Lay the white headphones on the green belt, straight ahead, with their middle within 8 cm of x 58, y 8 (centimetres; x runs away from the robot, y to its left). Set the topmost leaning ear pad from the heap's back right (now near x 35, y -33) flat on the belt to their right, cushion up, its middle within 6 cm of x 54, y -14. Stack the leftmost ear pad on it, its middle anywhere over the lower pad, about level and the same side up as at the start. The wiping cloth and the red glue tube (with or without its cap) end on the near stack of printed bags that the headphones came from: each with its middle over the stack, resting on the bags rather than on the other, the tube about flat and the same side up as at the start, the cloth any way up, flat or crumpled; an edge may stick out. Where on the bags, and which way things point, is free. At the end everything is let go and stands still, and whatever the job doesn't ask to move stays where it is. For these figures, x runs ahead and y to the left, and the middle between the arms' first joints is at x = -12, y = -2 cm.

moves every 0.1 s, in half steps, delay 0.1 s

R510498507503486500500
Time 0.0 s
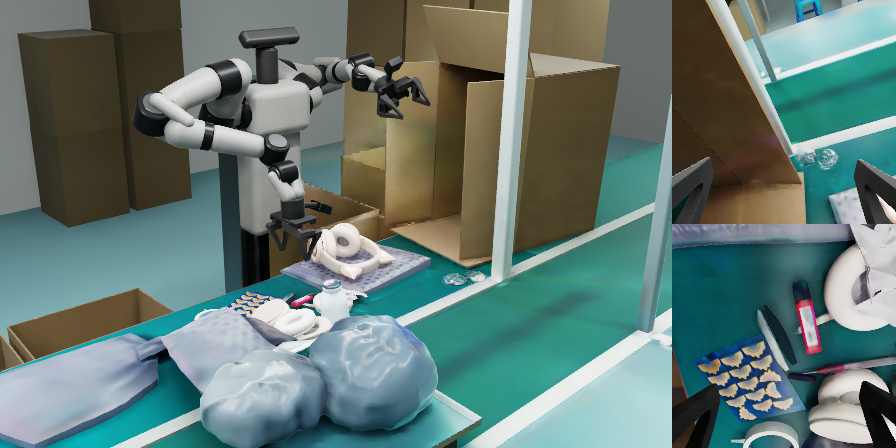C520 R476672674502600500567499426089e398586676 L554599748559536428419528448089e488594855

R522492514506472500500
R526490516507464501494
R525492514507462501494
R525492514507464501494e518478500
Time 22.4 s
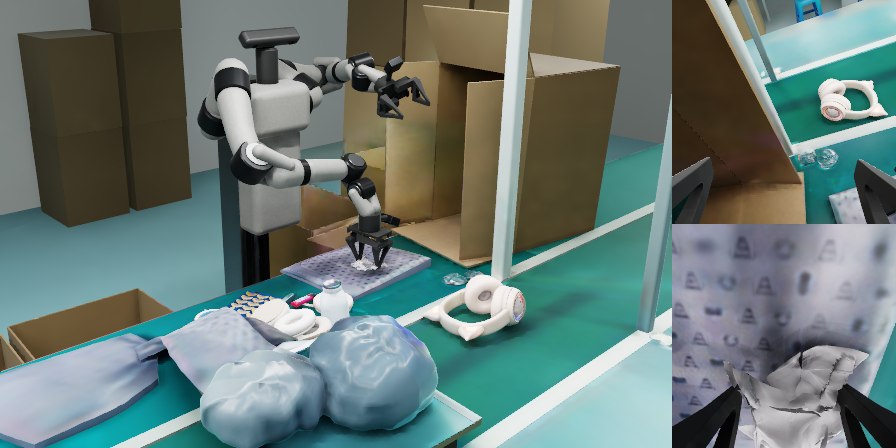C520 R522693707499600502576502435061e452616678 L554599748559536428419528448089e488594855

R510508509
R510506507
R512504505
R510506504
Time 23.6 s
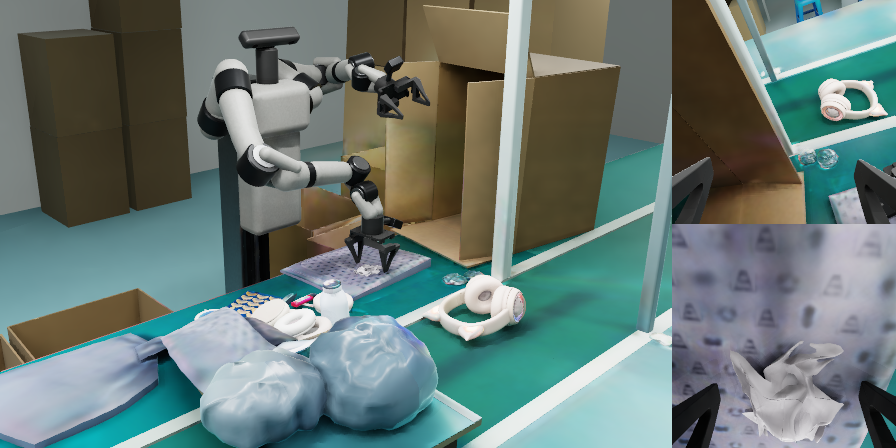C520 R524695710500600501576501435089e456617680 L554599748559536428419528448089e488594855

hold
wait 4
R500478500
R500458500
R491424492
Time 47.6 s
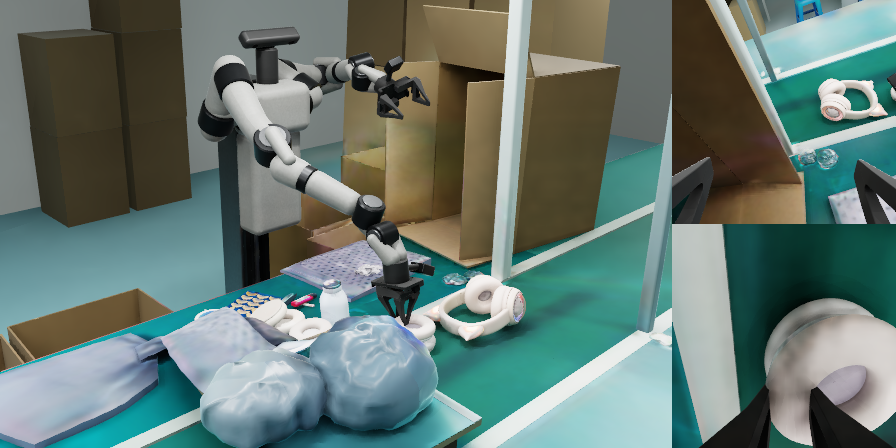C520 R536694626511599488570483430023e464606680 L554599748559536428419528448089e488594855

R501502501499500499524
R503500500500500500521
hold
hold
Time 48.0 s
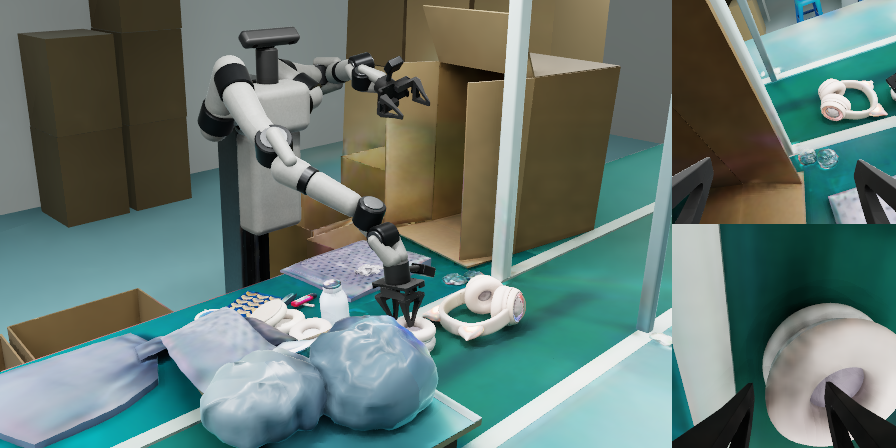C520 R537694626512598487570483430045e465607681 L554599748559536428419528448089e488594855

hold
hold
hold
hold
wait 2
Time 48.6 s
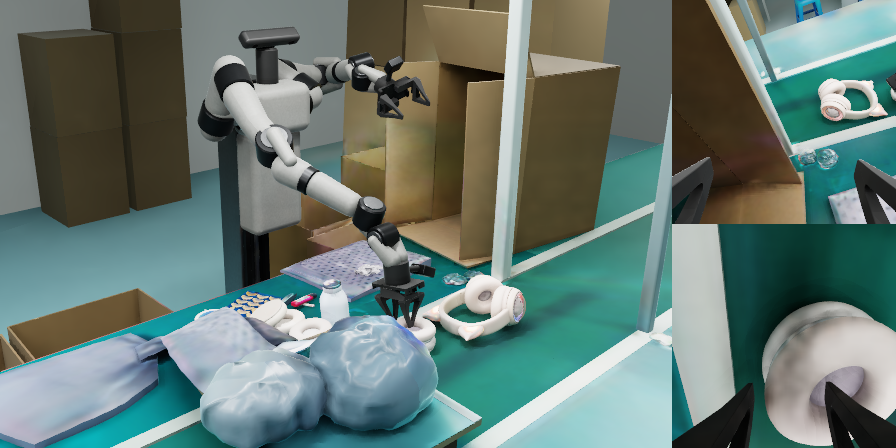C520 R537694626512599488570483430045e465607681 L554599748559536428419528448089e488594855

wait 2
R497488500
R497474500
R489450506
R481432510
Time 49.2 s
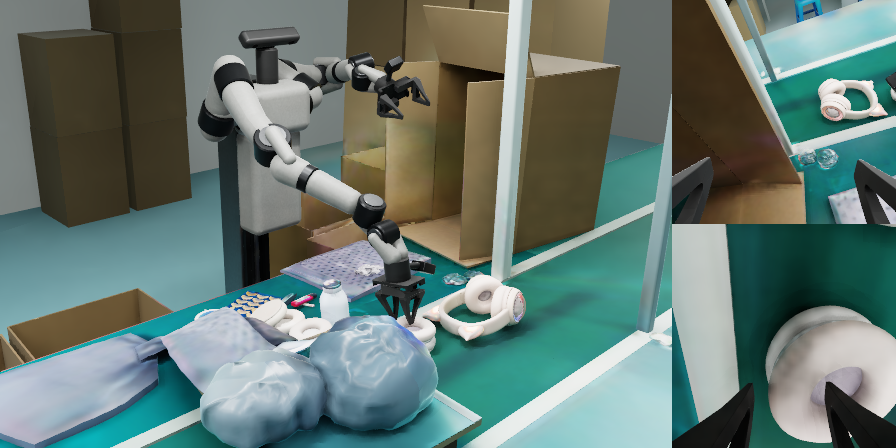C520 R537692627512599489570484430045e463605679 L554599748559536428419528448089e488594855

R467438522500500500500
R452450530500498503500
R447462538
R464476522
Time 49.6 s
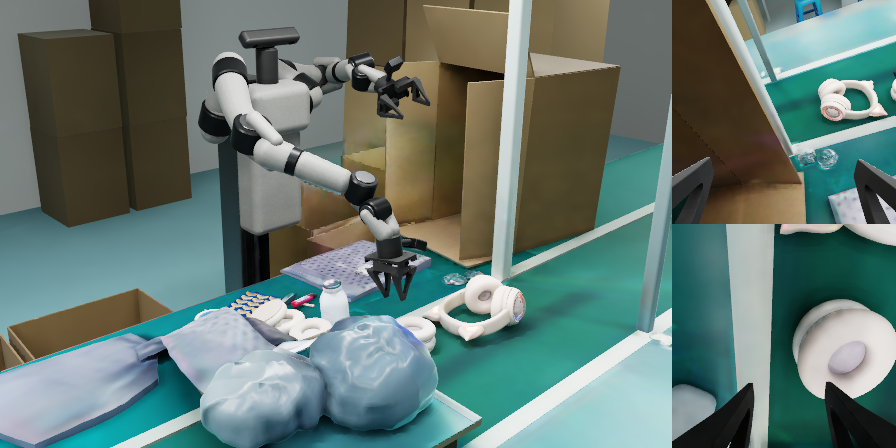C520 R532681635511599490572485432045e452597674 L554599748559536428419528448089e488594855

R467484522500498503494
R458492541503494505494
R449496557505492507500
R464494532
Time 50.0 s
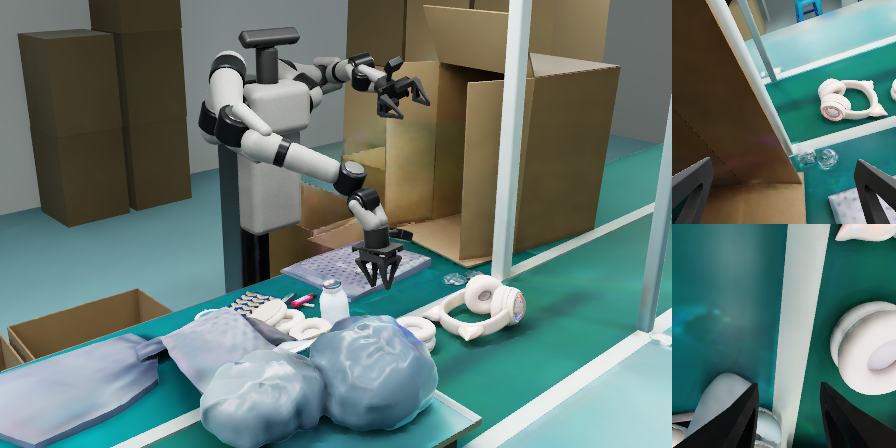C520 R524679643508599493575489434039e444592672 L554599748559536428419528448089e488594855

R462496525501498501500
R452498535501496501500
R439504547503496505500
R456500528
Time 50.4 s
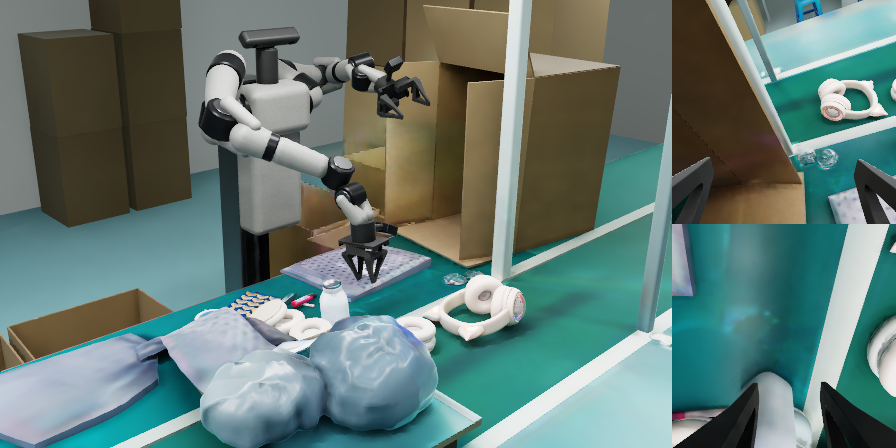C520 R516679652506600495578492437039e437588671 L554599748559536428419528448089e488594855

R459500522500498503500
R448502531501496501500
R431508541504496504500
R450506523
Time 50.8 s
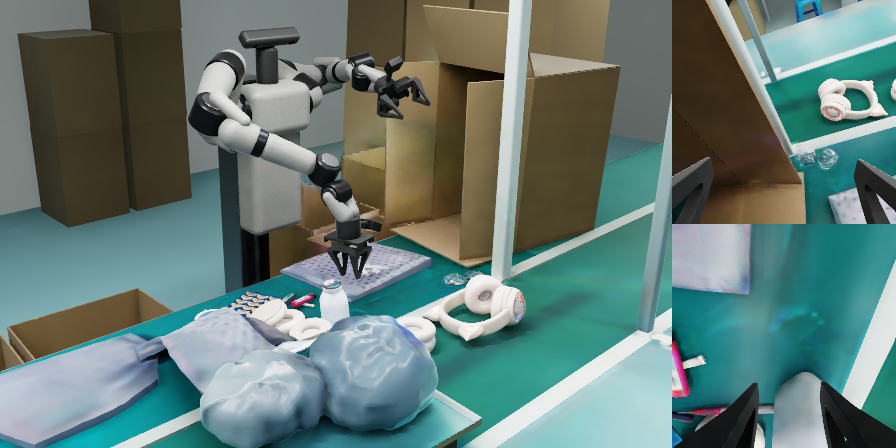C520 R505680660504600498580496441039e429585671 L554599748559536428419528448089e488594855

R454504518499500501500
R445506529499498501500
R433510536502498504500
R449508518e462496504
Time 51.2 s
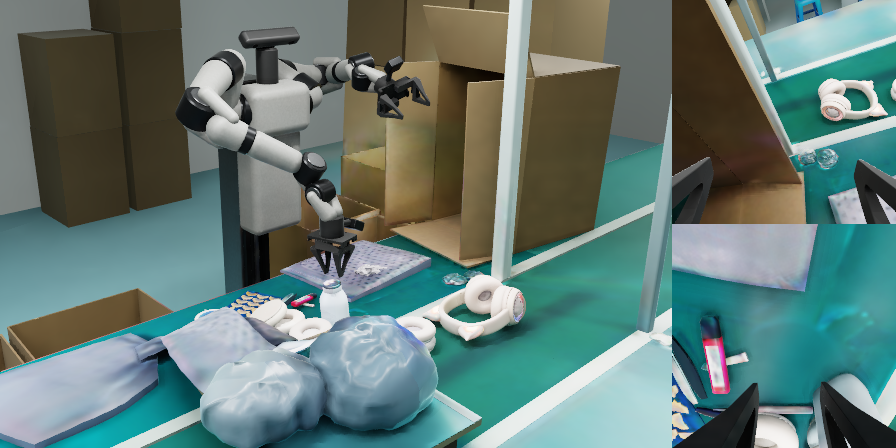C520 R497682665502600498582497442039e423583672 L554599748559536428419528448089e488594855

R462502512500502500500e468496503
R464506516501500501500
R465504515
R468506514500498500500
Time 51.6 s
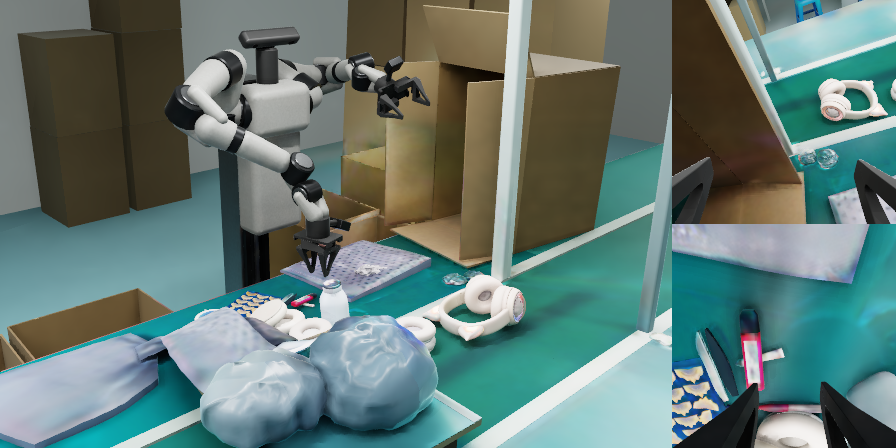C520 R488683670501600500581500442039e417582673 L554599748559536428419528448089e488594855

R478502510
R482500505
R486500504499500501500
R486500504
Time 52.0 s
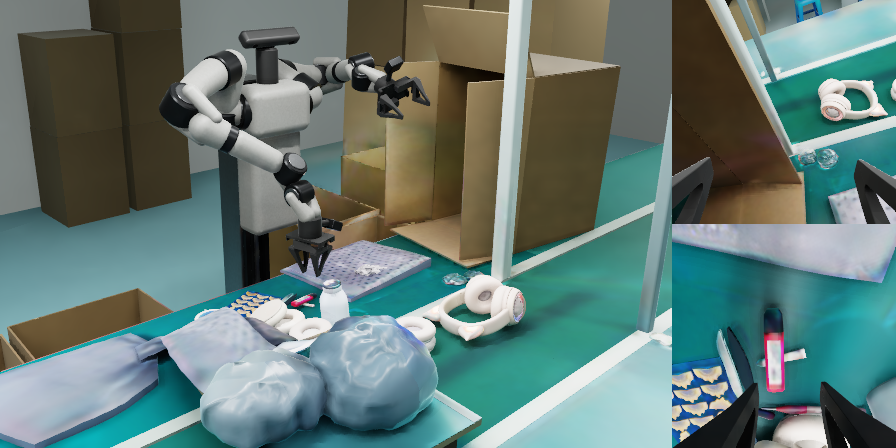C520 R485683671501600500582500443039e415581674 L554599748559536428419528448089e488594855

R489500503
R488502505
R486502504
R487500502
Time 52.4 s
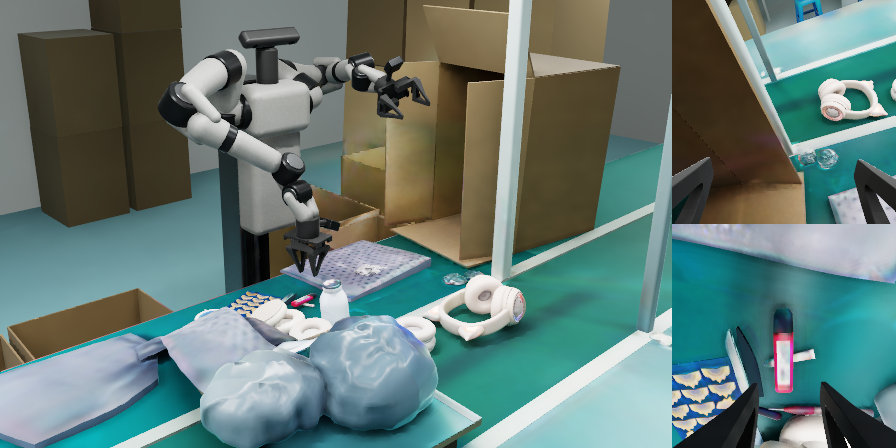C520 R484684673500600501582500443039e414581674 L554599748559536428419528448089e488594855

R492500500
R496498496
R497498497
hold
hold
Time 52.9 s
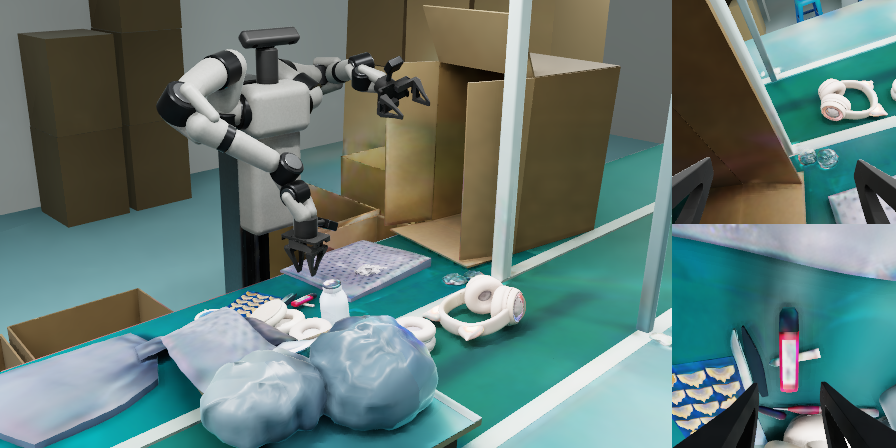C520 R483684673500600501582500443039e413580674 L554599748559536428419528448089e488594855

hold
hold
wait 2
R501516499
R501532499
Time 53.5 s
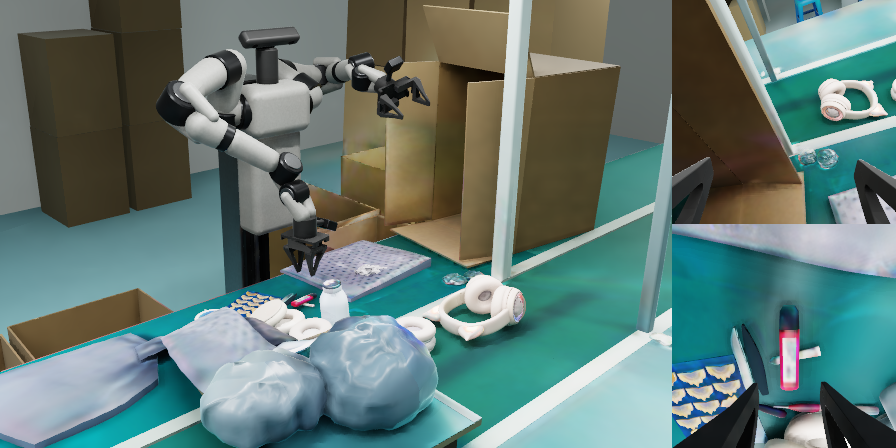C520 R482684673500600500582499443039e413581674 L554599748559536428419528448089e488594855

R500552500
R500560503
R499556504
R500550506
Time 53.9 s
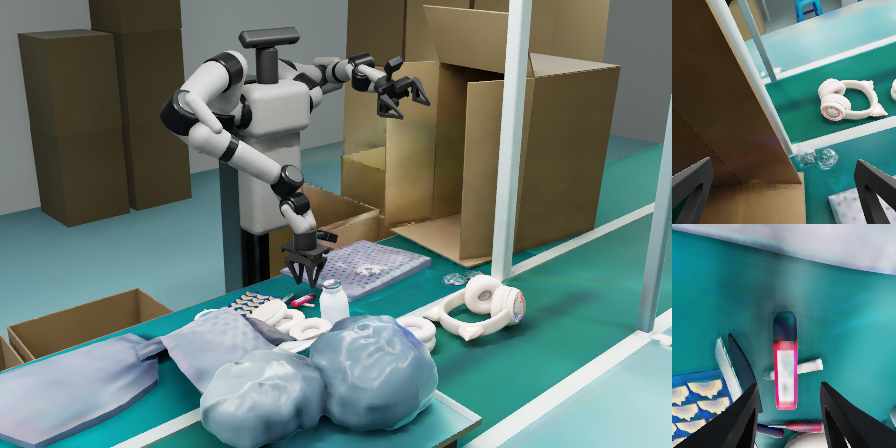C520 R482692671500600499582499442039e416586673 L554599748559536428419528448089e488594855

R502540507
R502534507
R503524505
R503518503
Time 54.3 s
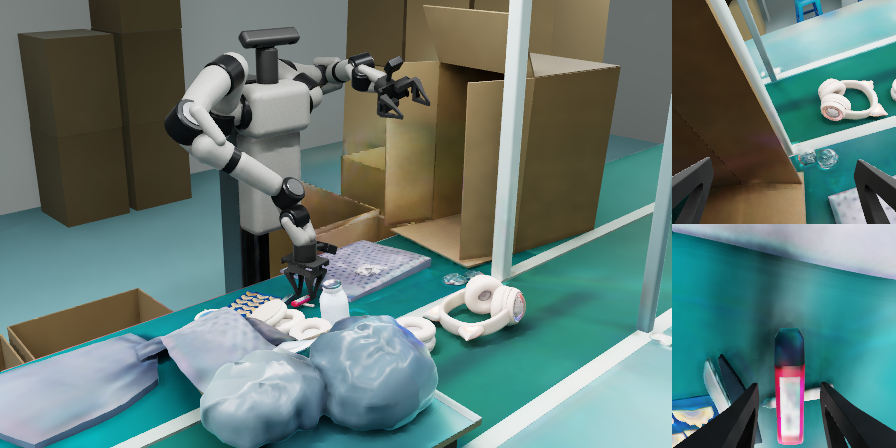C520 R482699672500600499582500442039e418590672 L554599748559536428419528448089e488594855

R504508504503500500461
R504504504501500499461
R503502503503500500476
R503502503503500500483
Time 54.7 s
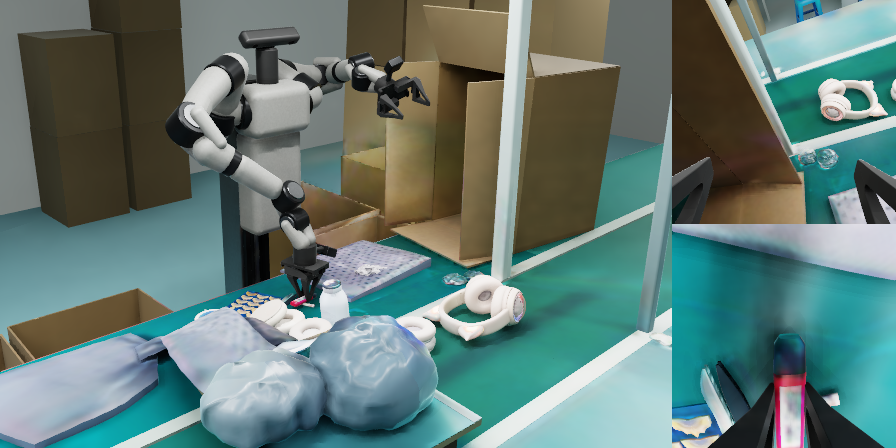C520 R482701672500600499582500442017e418592672 L554599748559536428419528448089e488594855

R500502503501500501483
R499504504501500501483
R502484504
R500466503
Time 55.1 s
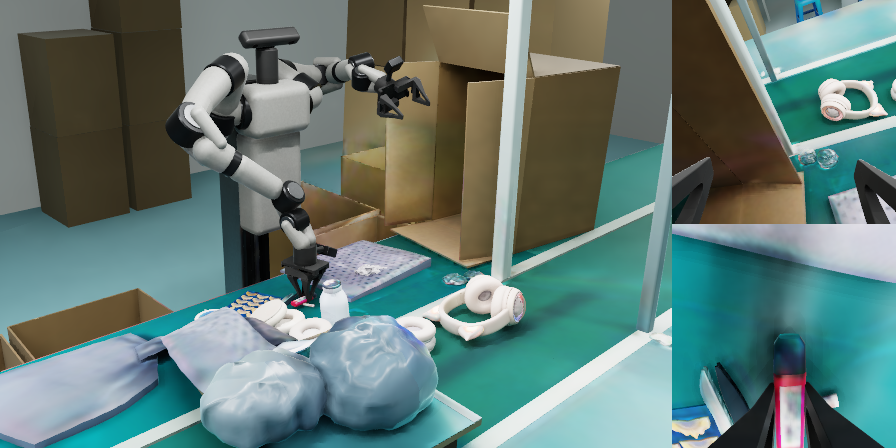C520 R482701672500600500582500443017e418591672 L554599748559536428419528448089e488594855

R505434510
R508412515
R506438511
R501476501
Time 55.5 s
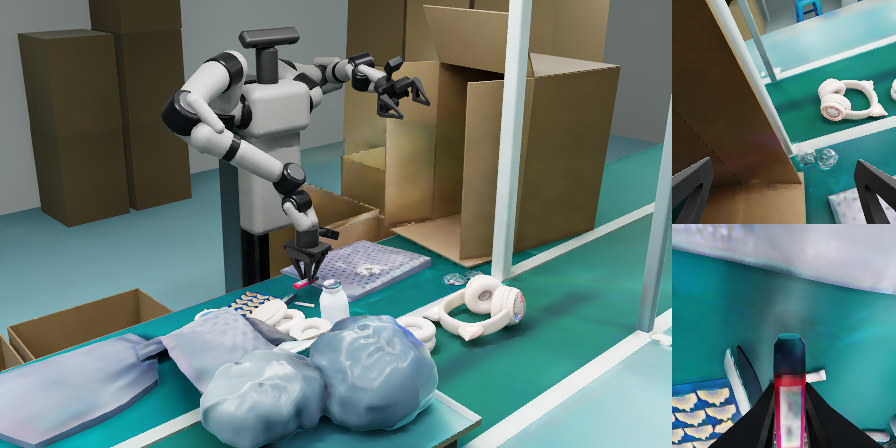C520 R484689675501600500582499443017e416585673 L554599748559536428419528448089e488594855

R494500497
R493502499
R493502499
R494502500
R494502500
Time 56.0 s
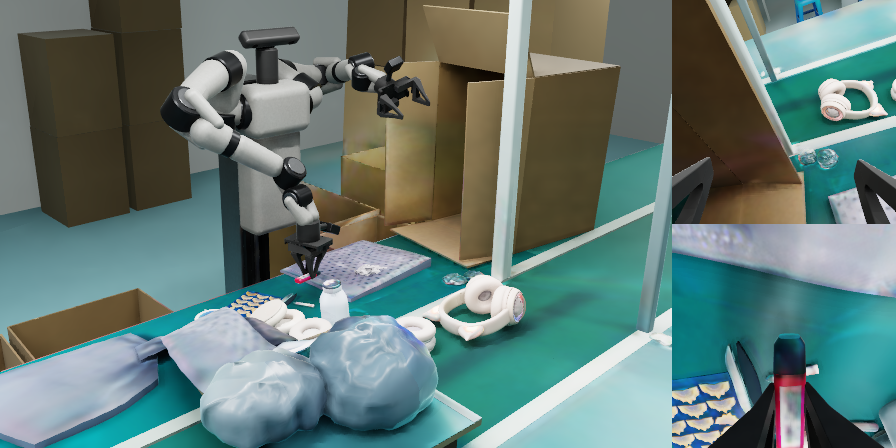C520 R484687675501600500582499443017e416583673 L554599748559536428419528448089e488594855

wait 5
R508498521
R516498542
R529496566
R535496577
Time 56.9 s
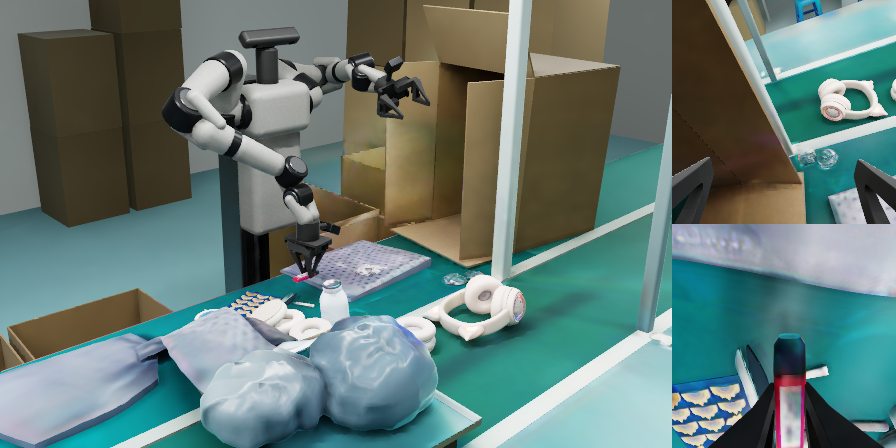C520 R484687679499600499581501441017e417584673 L554599748559536428419528448089e488594855

R534496576
R534496576
R535494577
R535494575
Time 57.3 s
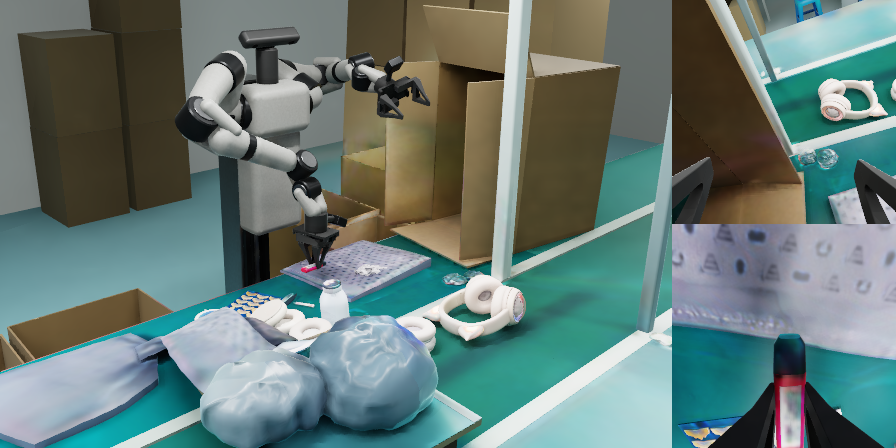C520 R488688693498600500581502441017e425590671 L554599748559536428419528448089e488594855

R541498571
R538504569
R529504558
R524512543
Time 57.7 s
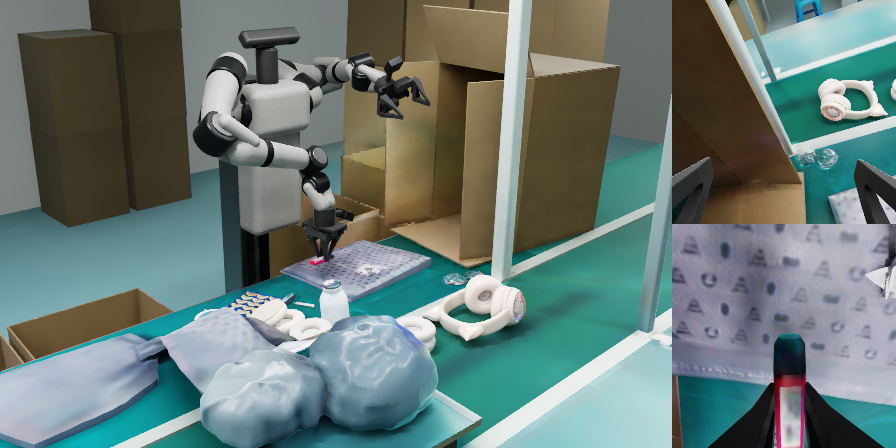C520 R493688706498600500581502442017e434598671 L554599748559536428419528448089e488594855

R521520527
R520524523
R516514515
R513512509
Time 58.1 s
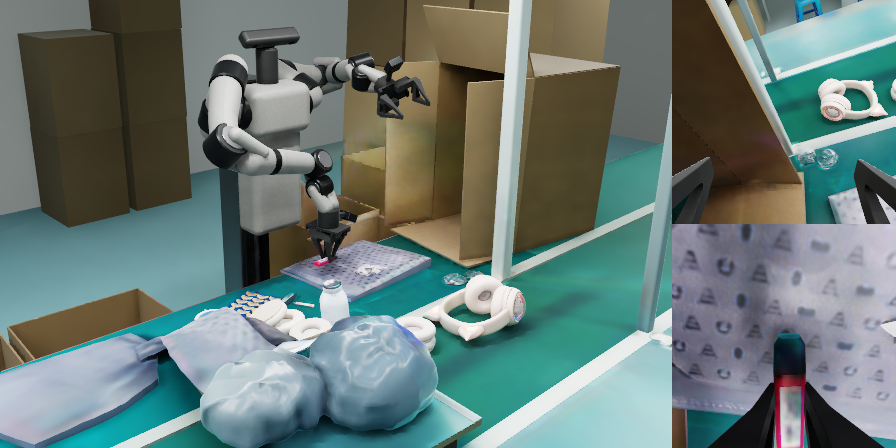C520 R495693712498600501582503443017e438605672 L554599748559536428419528448089e488594855

R513512504
R514514502
R513510501
R513508501e511498502
